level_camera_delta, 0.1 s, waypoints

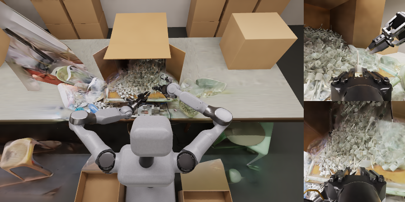R -4 1060 798, -48 69 55, 86 48 16, 27. L -42 1117 803, 61 16 77, 79 -10 -60, 18. Camera 1307, -2 84 54, 100 2 0

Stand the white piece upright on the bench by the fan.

R502500501500500500498 L500500500500500500495
